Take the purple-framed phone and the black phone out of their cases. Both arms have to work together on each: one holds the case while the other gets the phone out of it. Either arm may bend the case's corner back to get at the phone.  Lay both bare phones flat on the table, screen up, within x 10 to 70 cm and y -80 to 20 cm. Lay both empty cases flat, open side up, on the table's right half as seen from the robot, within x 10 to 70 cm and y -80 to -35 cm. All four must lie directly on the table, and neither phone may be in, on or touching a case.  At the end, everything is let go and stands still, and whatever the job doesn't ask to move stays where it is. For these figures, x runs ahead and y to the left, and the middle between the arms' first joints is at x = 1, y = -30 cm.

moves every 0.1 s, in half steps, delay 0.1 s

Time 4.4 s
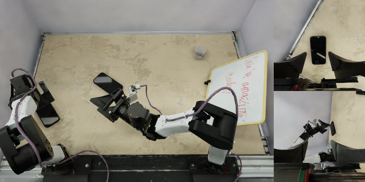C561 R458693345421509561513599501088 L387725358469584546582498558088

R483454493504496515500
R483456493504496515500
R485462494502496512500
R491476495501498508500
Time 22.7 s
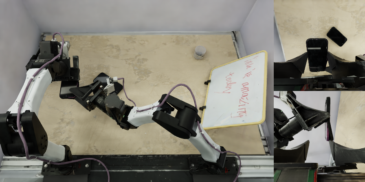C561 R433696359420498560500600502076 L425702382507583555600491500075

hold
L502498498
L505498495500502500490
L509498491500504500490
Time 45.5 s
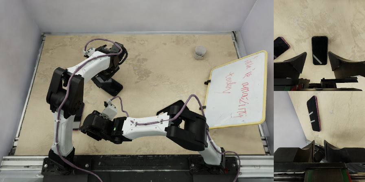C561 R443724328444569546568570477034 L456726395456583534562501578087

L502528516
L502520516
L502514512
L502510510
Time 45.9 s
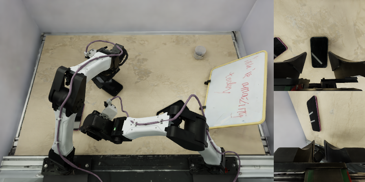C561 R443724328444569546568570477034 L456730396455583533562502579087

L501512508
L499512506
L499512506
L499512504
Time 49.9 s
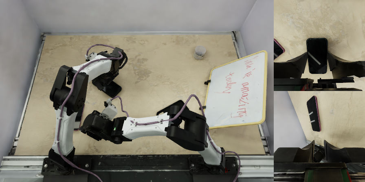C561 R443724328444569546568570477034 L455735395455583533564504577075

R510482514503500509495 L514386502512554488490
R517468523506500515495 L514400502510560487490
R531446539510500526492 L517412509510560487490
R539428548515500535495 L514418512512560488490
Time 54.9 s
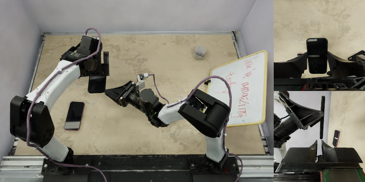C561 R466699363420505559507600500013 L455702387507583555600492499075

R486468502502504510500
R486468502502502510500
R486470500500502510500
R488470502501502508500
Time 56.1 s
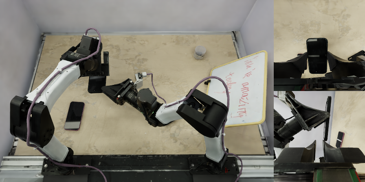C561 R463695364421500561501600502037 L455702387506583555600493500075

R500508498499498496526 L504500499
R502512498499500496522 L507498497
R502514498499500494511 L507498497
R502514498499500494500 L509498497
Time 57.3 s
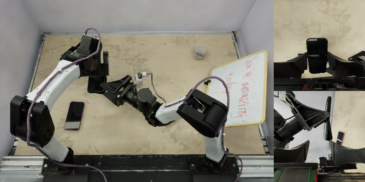C561 R463695364421501561502600502076 L455702387506583555600493500075

L503500496
L507500493500502500490
R502498498500500502491 L510500489500504500490
R502498498500500502491 L512500486
R500496498500500502492 L511500483500504500490
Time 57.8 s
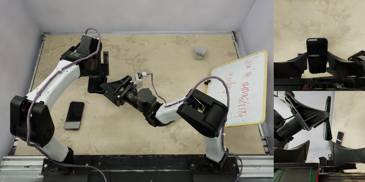C561 R463696364421501561503600502071 L455702387507583555600492499075

R500494500 L513500480500506500490
R498492500 L516500476500506500490
R498492500 L516500476500506500490
R498490500502498502491 L516500476500506500490
R498490500502498502491 L516500476500506502490
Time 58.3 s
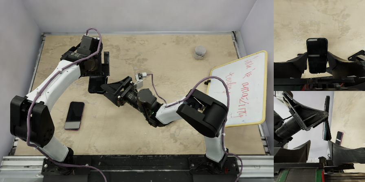C561 R464697364421502561504600501066 L456702387508583555600492498075

R498490502502500502493 L514502476
R500490502 L509502477
R500492502 L507502479
R500490502 L505502479
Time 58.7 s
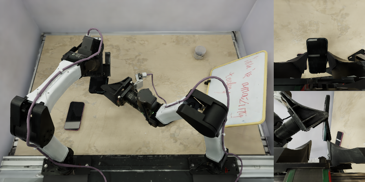C561 R464696364421502561504600501058 L457701387508583555600492497075

R500492502 L505502479
R500492502 L505504479
R500492502 L505506482
R499492504 L504510486
R499494504 L496510497
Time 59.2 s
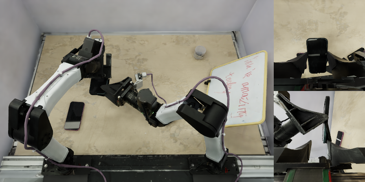C561 R463696363420501560503600502058 L458701384509582556600492495075

R499496504 L491506505
R499496504 L491504505
R499496504 L491504505
R499496504 L491504505
R499496504 L493504503
L495504503
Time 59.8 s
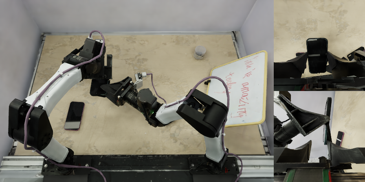C561 R463696364420501560503600502058 L459701383510583555600492494075

L495504503
L496504501
L496502501
L496502501
L496502501
L498502502
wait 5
R502502500498500500460
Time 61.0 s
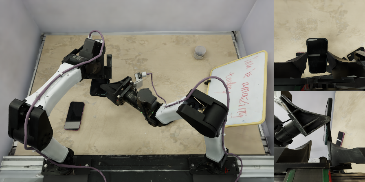C561 R463695364420501560502600502058 L459701383510583555600492495075

R502502500498500498460
R500498500501500494460
R498476498505498497480 L496502501
R496474497505498491485 L496502501
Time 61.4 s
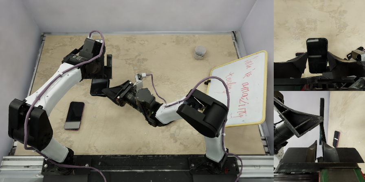C561 R464701364421509561510600498012 L459701383510583555599491495075

R496464497506498487493 L496502501
R494468499507496483493 L496502501
R492474499507496481493 L496502501
R492478497505496481493 L496508501
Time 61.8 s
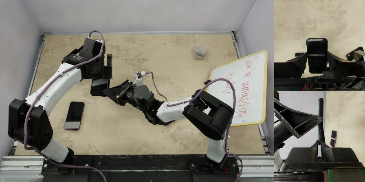C561 R464700364422517561519598498008 L460701383511583555599490495075

R492484497505496481493 L496514499
R495486495504496484493 L496522499
R495488495505496491493 L496528497
R495488495505496495493 L496530497
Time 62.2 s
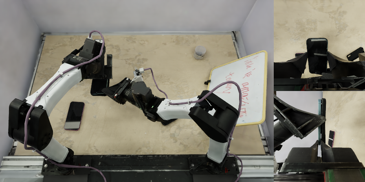C561 R464700364424524560528596498008 L459702384511583555599491495075

R495482495506496499493 L496524499
R494476497506498501493 L496522501
R494476497506498503493 L496522501
R494476497505498505493 L500520502
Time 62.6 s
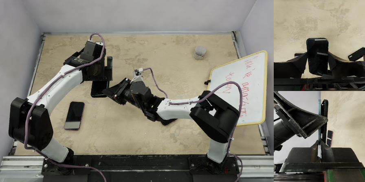C561 R464701364425527560532595498008 L459705383510583555600491495075

R492474497505498507493 L500516502
R492472499505498509493 L500512500
R492472499505498509493 L500512500
R494474499505498509493 L500510500
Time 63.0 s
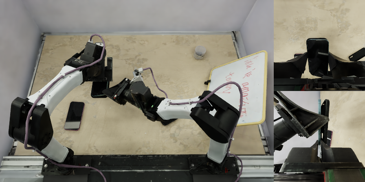C561 R464701364425528560533594498008 L459706383510583555599491495075

R494486499503498507493 L500510500
R496498497 L502508500
R498508498 L502506500
R498510498 L502504500
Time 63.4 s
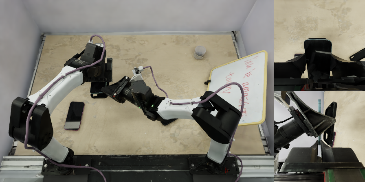C561 R463696364424522561529596501008 L459707383509583555600492495075

R499512496
R499514496
R500514498
R500512498
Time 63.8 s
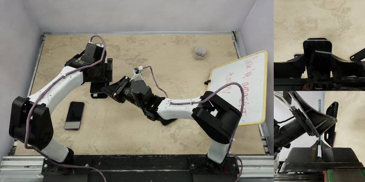C561 R463696364424522561529596501008 L459708383509583555600492495075

R500514500
R500512500
R500512500
R500512486 L502500510
R500512474 L503500523
R498512447 L505498545
R501512425 L508490568
R505504412 L510478580505502497490
R508490406 L512472579507502495490
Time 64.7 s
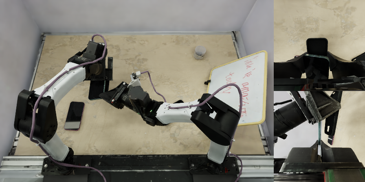C561 R461700356423525559531595501008 L458711389507585552600494496075

R509480425499506504493 L513470563507504495490
R511482437501508504493 L528474555505510495490
R516492446500512502493 L543480553505514497490
R523518469498514498493 L568484543504524499490
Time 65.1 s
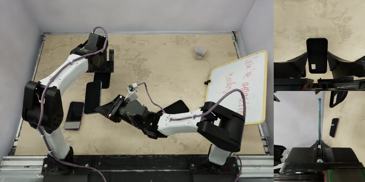C561 R459698342420524555530595503008 L459710397508584554600493496075

R522536489497512495493 L589488525502532498490
R522544513497512495493 L606488510502538500490
R521556523497512493493 L619484504502542498490
R517576523497512491493 L619484504502540498490
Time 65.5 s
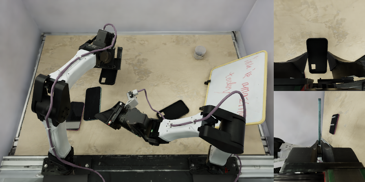C561 R459699336420523556530595503008 L469712403514584553598494483075

R517596525496510487493 L613486503502540498490
R521586523496510487493 L581488500502530500490
R521580523496510487493 L582488492500530500490
R519570523498508490493 L587486487500532500490
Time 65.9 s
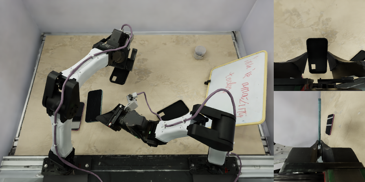C561 R459708337422526556533594502008 L483713404523583551594495467075

R515576524498508490493 L603484487502538498490
R517572521496508489493 L587484485502532498490
R519576519496506487493 L586488479500532500490
R518572517496506489493 L588486479500532500490
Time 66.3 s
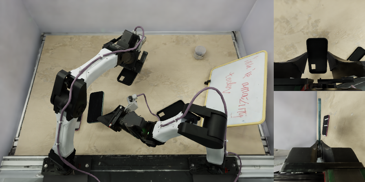C561 R459715339423529557535594501008 L495714403529583547588496453075

R517578519496506489493 L600486479500536500490
R520574517496504489493 L584486478500532498490
R518566513496504489493 L585492470498534500490
R517554511497504491493 L586494466498534500490
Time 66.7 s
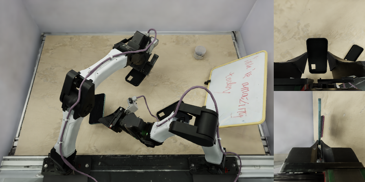C561 R459722340424531557538593499008 L506715402535583543581497442075

R515554508499504494493 L598492470500538500490
R517550509499504494493 L581492470500530498490
R517550509497504491493 L579502459498532500490
R517542509499504494493 L576508455498534500490
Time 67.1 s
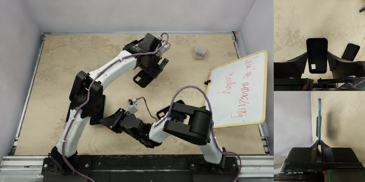C561 R459727340425532557538592499008 L518717399540583538572498431075

R517540509499504494493 L586512454500538500490
R517540507499504494493 L573506460500532498490
R519538507497504491493 L576510455498530498490
R519532507497504491493 L580508453500528498490
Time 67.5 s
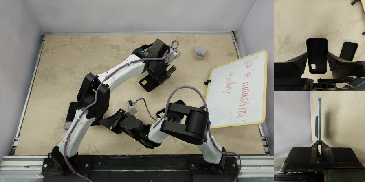C561 R459729340424531557538593499008 L527722394543584532562499421075

R519530507499504494493 L590510455501528496490
R519530507499504494493 L573506458501522496490
R519530507497504491493 L565514459498516498490
R519532507497504491493 L554516466498510498490
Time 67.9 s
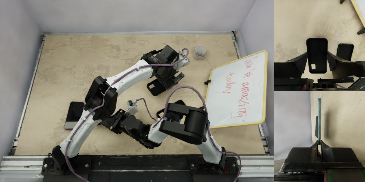C561 R459729340424531558537593500008 L536726390546584528553499415075

R517526507497502491493 L552516477499506496490
R512520504499502494493 L543508480501504494490
R506512501 L538506488501504494490
R502506498 L533500493503502492490
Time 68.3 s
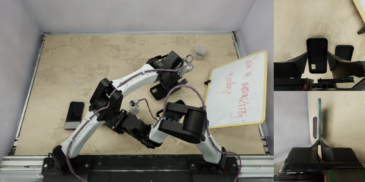C561 R461732342426533558540592498008 L540732387545586525550499414075

L531502497503500492490
L529508496501500492490
L525510494
L524512491
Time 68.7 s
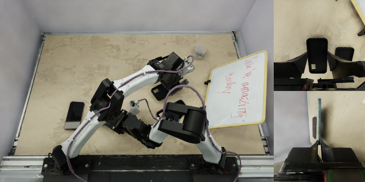C561 R461732342426534558540592498008 L542733388547584526550499413075

L520514489
L518518489
L516518486
L516514486
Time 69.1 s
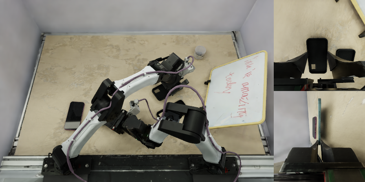C561 R461732342426534558540592498008 L543735388548584527550499413075

L514510486
L514506486
L515502484
L515502484
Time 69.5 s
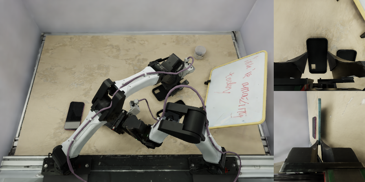C561 R461732341426534558541591498008 L543736388548584527550499413075

L515504484
L512502486
L512502488
L507500493
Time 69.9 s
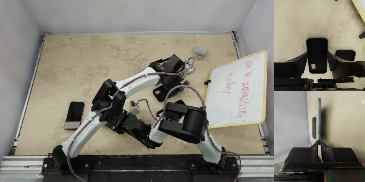C561 R462733342426534559541591498008 L544736387548584526550499413075

L504498499
hold
hold
L500496502
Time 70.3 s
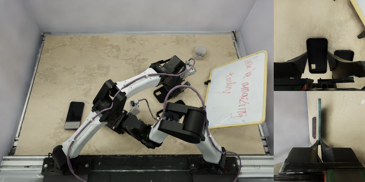C561 R462733342426534559541591498008 L545737386548584526550498413075

L502494502
L499494504
L499496504
L499496504
L499496504
L499496504
L499496504502500500514
L499496504502500500513
L500496502502500500512
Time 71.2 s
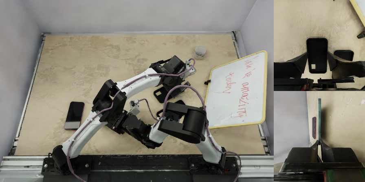C561 R462733342426534559541591498008 L545737386548584525550498413081

L500496502
L500496502
L500496502
L500496502
L500496502
L500496502
R500498500500500500514 L498492502
R500498500500500500513 L496488501
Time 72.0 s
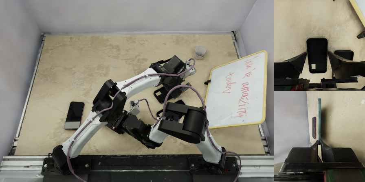C561 R462733342426534559541591498008 L545737386548584525550498413087

R500500500495500493517 L487466494
R498500500490500486506 L477444489
R498502502480500475509 L457424488
R491492503471500467506 L437406489
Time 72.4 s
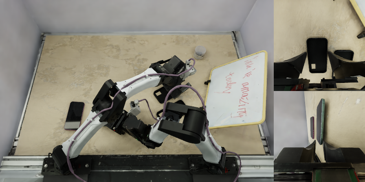C561 R462735341428538558545589496025 L544737386548584525550497413087

R490486502467500463509 L419398500
R494492499463498462505 L407404514
R503500492467498467500 L415430516
R517506480468498469500 L422454509
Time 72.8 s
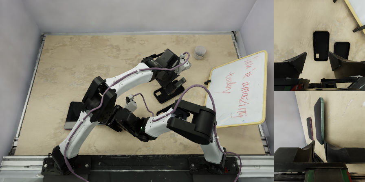C561 R460733343435554554557581487034 L535724387549583528551499414087

R528502472472498474500 L434468498495506503500
R538490463478500485500 L451478487493508503500
R547488456483498489500 L470476481496508501500
R547476454487500494500 L480476483496506499500
